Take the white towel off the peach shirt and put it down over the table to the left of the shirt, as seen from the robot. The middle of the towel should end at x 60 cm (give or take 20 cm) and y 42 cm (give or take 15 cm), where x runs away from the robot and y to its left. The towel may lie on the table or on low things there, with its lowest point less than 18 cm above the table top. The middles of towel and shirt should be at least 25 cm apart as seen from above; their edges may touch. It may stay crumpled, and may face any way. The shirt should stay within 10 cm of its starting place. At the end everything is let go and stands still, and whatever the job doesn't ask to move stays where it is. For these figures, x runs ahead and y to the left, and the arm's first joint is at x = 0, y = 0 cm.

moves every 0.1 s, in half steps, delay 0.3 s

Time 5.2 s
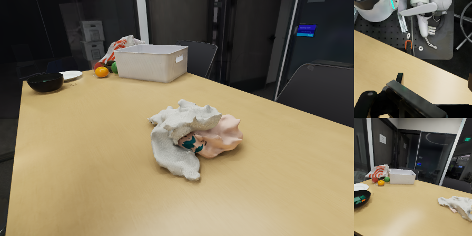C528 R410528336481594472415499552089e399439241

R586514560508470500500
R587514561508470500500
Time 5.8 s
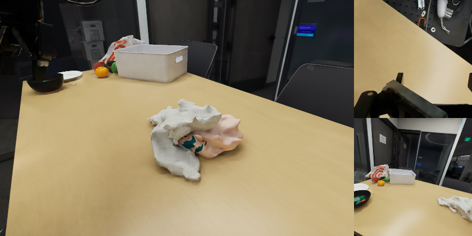C528 R428532347487596476406495533089e405435252

R591516563510468499500
R591516563509470498500
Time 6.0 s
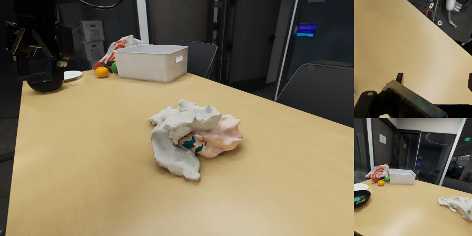C528 R434534351489597477403495526089e407435256

R591518563509468498500
R593520565510468499500
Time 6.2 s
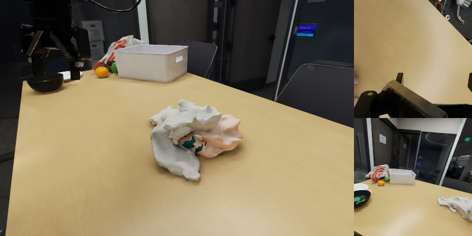C528 R439535354490597479402494520089e409434259

R591520563510468499500
R594522563510468499500
